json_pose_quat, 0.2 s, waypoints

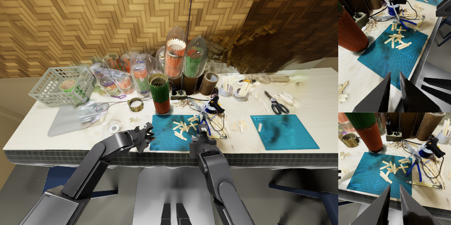R 373 -93 138, 74 10 -67, 13 -99 1, 21. L 393 104 95, 37 -63 -69, -86 -51 0, 20. Base. Camera 221 26 614, 51 0 -86, -1 -100 0
{"right": {"position": [0.373, -0.093, 0.138], "rotation": [0.025, -0.911, -0.062, -0.406], "gripper": 0.021}, "left": {"position": [0.393, 0.104, 0.095], "rotation": [0.197, 0.798, -0.455, 0.342], "gripper": 0.020}, "base": [0.000, 0.000, 0.000]}

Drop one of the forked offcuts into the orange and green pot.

{"right": {"position": [0.373, -0.094, 0.137], "rotation": [0.024, -0.912, -0.058, -0.406], "gripper": 0.020}, "left": {"rotation": [0.198, 0.800, -0.448, 0.347]}, "base": [0.017, -0.006, -0.003]}
